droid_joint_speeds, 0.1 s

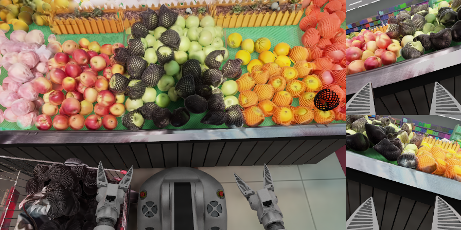R joints -146 5 22 -166 -7 -30 30, 379 -275 -17, 92 11 -38, 22 -95 24, 119. L joints 159 43 -30 -166 -38 27 34, 395 285 8, 93 4 -36, -7 -96 -27, 119. Camera 74 31 1016, 49 2 -87, 0 -100 -2

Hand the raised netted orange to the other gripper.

[1.30, -0.66, 0.88, 0.48, 0.93, -1.01, 0.64, 0.01, -1.47, 0.32, -0.41, 0.33, -1.76, 0.91, 0.42, 0.01]
